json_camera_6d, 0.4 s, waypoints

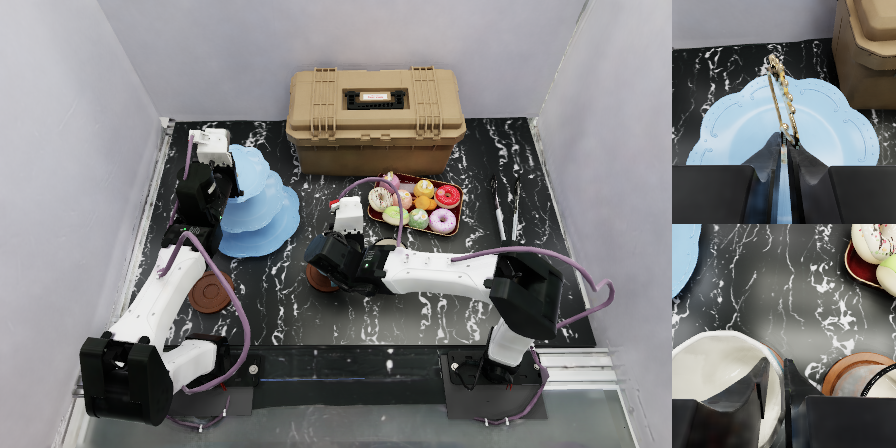R 19 41 937, -6 -48 87, 99 -11 1, 11. L -228 -126 890, 5 -75 66, 100 5 -1, 5. Camera 947, -3 -51 -86
{"right": {"position": [0.019, 0.041, 0.937], "rotation": [-0.092, -0.867, -0.489, 0.994, -0.112, 0.011], "gripper": 0.011}, "left": {"position": [-0.228, -0.126, 0.890], "rotation": [0.024, -0.657, -0.754, 0.998, 0.053, -0.014], "gripper": 0.005}}

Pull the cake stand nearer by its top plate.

{"right": {"position": [0.015, 0.045, 0.939], "rotation": [-0.104, -0.873, -0.477, 0.992, -0.127, 0.016], "gripper": 0.000}, "left": {"position": [-0.228, -0.126, 0.890], "rotation": [0.019, -0.662, -0.749, 0.999, 0.048, -0.017], "gripper": 0.000}}
